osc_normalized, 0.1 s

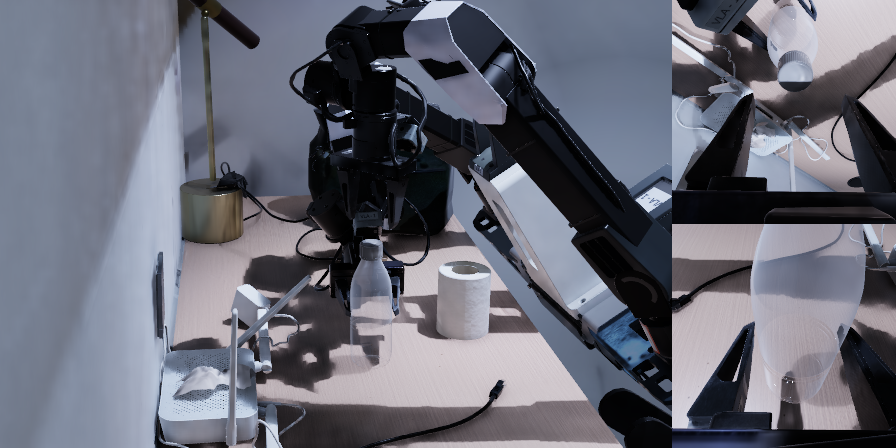R 301 119 81, 11 97 -23, 99 -12 -2, 57. L 303 132 225, 1 0 -100, -67 75 -1, 61. Camera 596 1406 632, -18 -93 -31, -98 19 0

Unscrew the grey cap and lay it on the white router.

[0.002, -0.002, -0.001, 0.000, 0.000, 0.000, 0.67, 0.001, 0.001, 0.005, -0.003, -0.001, 0.003, -0.19]
